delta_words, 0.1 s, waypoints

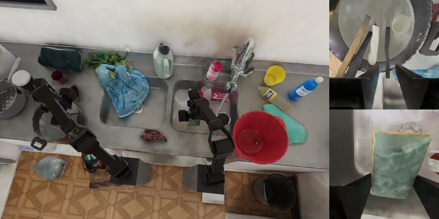R 162 1112 329, 0 100 2, 100 0 5, 63. L -493 947 319, -8 100 1, 10 0 100, 30. Camera 1240, -1 94 33, 100 1 0

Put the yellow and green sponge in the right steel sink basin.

R left 7 down 31 near 6 tipnear 6 tipright 1 close 40 L right 0 tipaway 0 open 1
